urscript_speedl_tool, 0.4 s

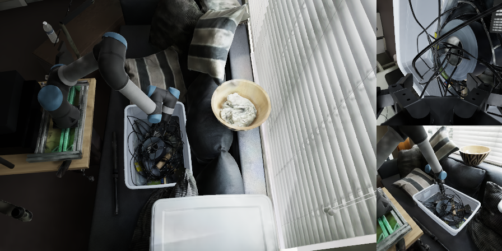R -200 1537 716, -37 63 -68, 56 74 38, 85. Camera 1712, -1 89 45, 100 1 0

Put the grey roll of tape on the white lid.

speedl(in_tool([0.008, 0.044, 0.010, 0.00, -0.01, 0.00]), a=5)
rq_move(1)
